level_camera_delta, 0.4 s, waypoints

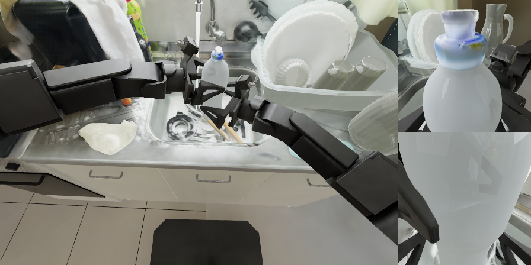R 34 393 346, -85 10 52, 52 0 85, 94. L 42 329 348, 95 22 21, 21 2 -98, 63. Base. Camera 649, -1 86 50, 100 1 0

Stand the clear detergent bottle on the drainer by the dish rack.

R500501502499501499501 L500500501500500500459 B500500499
